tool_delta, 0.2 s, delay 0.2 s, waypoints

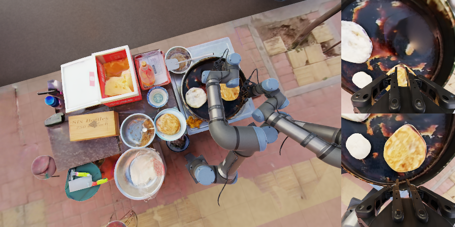R 558 1146 325, -5 100 7, 52 -3 85, 24. L 381 1142 461, 4 100 0, 58 -2 81, 24. Camera 1250, -1 99 16, 100 1 0

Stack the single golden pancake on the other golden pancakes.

R498502500500500502500 L498508500500500502500
